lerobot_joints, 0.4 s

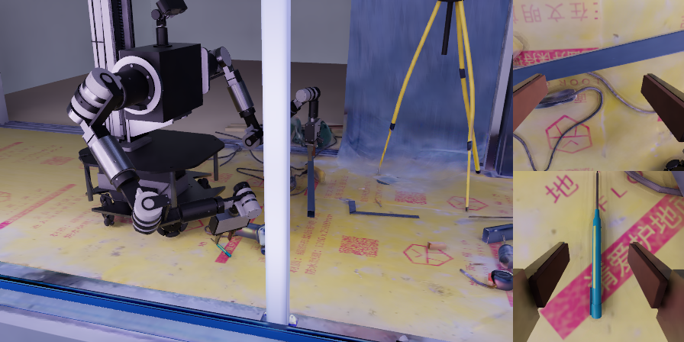R joints 138 -73 -147 -75 77 96 -94, 309 -180 49, -39 31 -87, 63 78 0, 47. L joints -114 -87 104 -108 -12 129 -21, 486 459 199, 1 -3 -100, 2 -100 3, 74. Camera 980 -1681 919, -32 88 -34, 94 34 0
{"right_j1.pos": 137.6, "right_j2.pos": -72.9, "right_j3.pos": -147.5, "right_j4.pos": -74.8, "right_j5.pos": 76.7, "right_j6.pos": 95.9, "right_j7.pos": -94.3, "right_grip.pos": 63, "left_j1.pos": -113.7, "left_j2.pos": -87.4, "left_j3.pos": 103.7, "left_j4.pos": -108.4, "left_j5.pos": -12.2, "left_j6.pos": 129.4, "left_j7.pos": -21.0, "left_grip.pos": 100}

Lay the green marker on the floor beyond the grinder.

{"right_j1.pos": 134.6, "right_j2.pos": -74.3, "right_j3.pos": -145.6, "right_j4.pos": -71.5, "right_j5.pos": 73.0, "right_j6.pos": 95.3, "right_j7.pos": -98.4, "right_grip.pos": 47, "left_j1.pos": -113.7, "left_j2.pos": -87.4, "left_j3.pos": 103.7, "left_j4.pos": -108.4, "left_j5.pos": -12.2, "left_j6.pos": 129.4, "left_j7.pos": -21.0, "left_grip.pos": 100}
